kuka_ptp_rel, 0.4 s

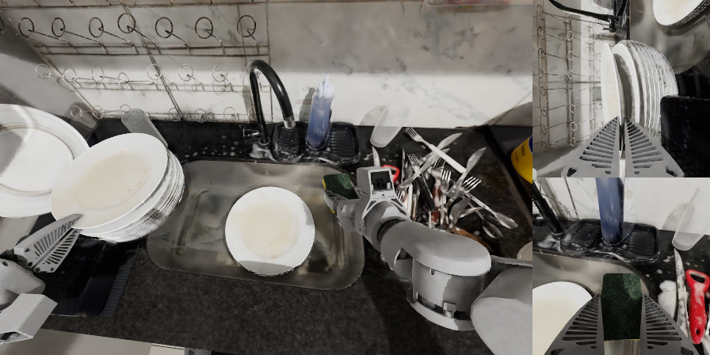R joints -53 -56 -33 -101 84 -53 -29, 671 -275 193, 66 11 -74, 18 -98 1, 65. L joints 124 29 -14 -140 59 12 -31, 518 317 287, 94 -4 -34, -34 1 -94, 5. Camera 406 -132 717, 49 9 -87, 9 -99 -6

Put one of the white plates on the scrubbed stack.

R: GRIP(59.5)
L: PTP_REL {A1 -0.08, A2 -0.14, A3 -0.07, A4 -0.08, A5 0.09, A6 -0.12, A7 -0.22}
L: GRIP(0.0)
